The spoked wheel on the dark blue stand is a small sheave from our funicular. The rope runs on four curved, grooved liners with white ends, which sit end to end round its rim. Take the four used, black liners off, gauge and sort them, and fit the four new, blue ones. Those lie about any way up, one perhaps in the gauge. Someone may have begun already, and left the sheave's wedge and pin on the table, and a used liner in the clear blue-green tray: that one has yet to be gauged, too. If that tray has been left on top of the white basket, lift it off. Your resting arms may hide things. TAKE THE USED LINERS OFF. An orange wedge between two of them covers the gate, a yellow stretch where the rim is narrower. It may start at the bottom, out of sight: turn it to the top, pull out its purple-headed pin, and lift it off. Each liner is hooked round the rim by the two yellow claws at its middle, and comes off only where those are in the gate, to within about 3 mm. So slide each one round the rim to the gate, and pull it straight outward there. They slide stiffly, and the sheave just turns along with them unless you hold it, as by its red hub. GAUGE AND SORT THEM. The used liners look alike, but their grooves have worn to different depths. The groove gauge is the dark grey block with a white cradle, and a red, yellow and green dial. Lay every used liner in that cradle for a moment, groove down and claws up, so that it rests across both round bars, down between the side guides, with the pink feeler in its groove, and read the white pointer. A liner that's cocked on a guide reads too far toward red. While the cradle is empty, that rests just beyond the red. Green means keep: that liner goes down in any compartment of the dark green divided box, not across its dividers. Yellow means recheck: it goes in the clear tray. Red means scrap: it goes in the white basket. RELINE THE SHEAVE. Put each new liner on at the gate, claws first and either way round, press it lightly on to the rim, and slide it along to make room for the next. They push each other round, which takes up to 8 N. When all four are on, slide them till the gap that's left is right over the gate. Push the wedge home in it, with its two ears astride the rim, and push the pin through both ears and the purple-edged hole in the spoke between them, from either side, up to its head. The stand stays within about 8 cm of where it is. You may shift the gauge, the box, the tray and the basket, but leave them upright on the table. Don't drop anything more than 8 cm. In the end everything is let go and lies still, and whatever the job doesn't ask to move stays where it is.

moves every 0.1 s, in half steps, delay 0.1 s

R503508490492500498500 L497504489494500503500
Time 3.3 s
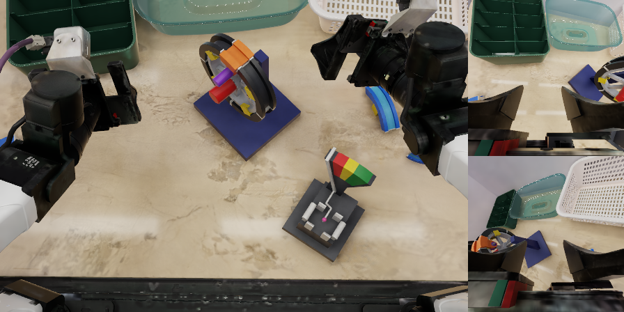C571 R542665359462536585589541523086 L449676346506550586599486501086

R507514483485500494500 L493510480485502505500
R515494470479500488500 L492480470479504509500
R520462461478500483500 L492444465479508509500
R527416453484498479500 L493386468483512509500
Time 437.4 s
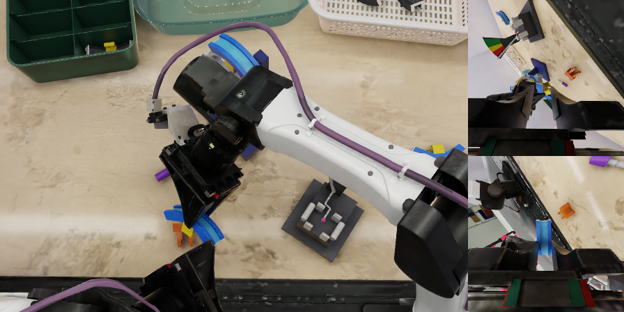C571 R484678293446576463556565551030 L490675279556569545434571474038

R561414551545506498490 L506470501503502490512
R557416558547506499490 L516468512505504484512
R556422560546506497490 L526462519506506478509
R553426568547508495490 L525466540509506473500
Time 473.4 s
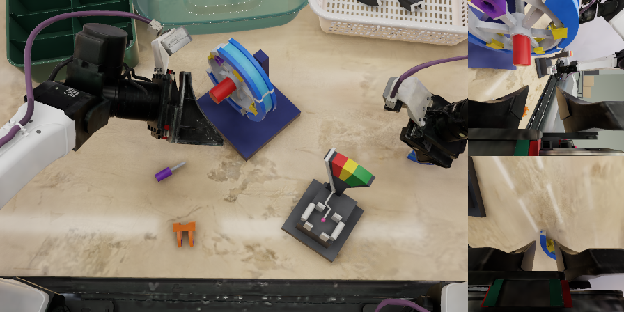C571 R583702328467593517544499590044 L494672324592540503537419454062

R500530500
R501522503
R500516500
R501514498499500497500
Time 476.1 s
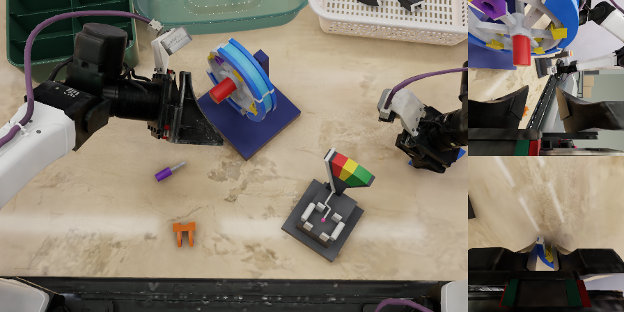C571 R583709326467593515544501590023 L494672324592540503537419454062

R497498501500500500486
R499498502500500500486
R499498502500500500486
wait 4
R498496496497500501490
R496494491495500501490
R497478482492500502490
R495462476489500503490
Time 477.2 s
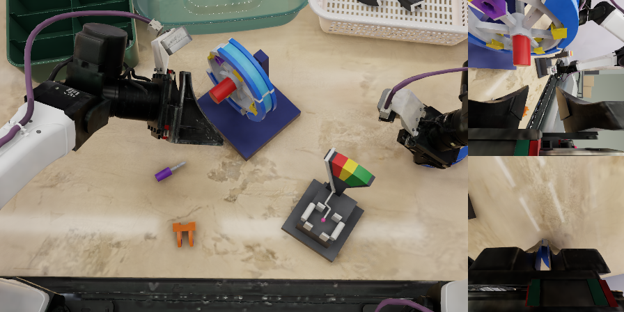C571 R583709326467593514544502590015 L494672324592540503537419454062

R499438486495500501490
R500420500502500501490
R498418503505498499490
R492422498505494499490
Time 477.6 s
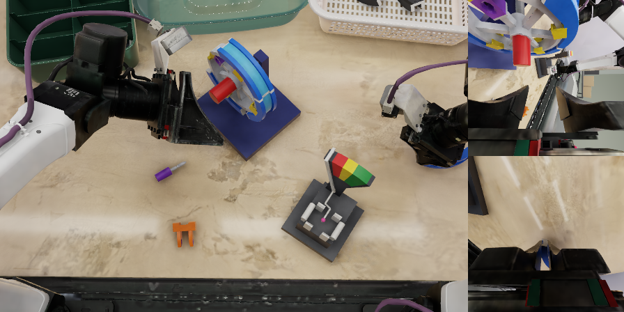C571 R583704325466594510544506590015 L494672324592540503537419454062

R478418483504486498490
R467414469502480497490
R466424471502480497490
R461416475507476495490
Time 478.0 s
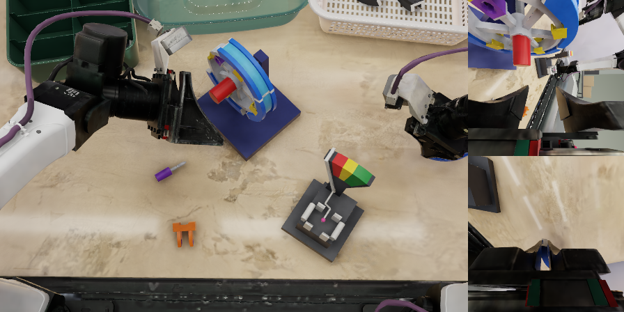C571 R581694324466594510541505591015 L494672324592540503537419454062

R463414476510474494490
R457406478511472493490
R469424482510478494490
R467424481512476495490
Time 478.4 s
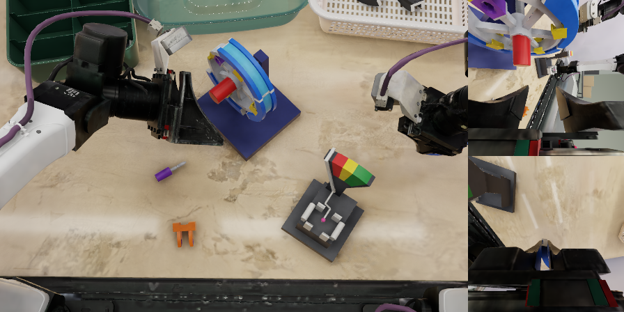C571 R575685322467594509532502595015 L494672324592540503537419454062

R467424477510474494490
R458412476514470492490
R467426481513476494490
R466424478516476493490 L499504495497500501500
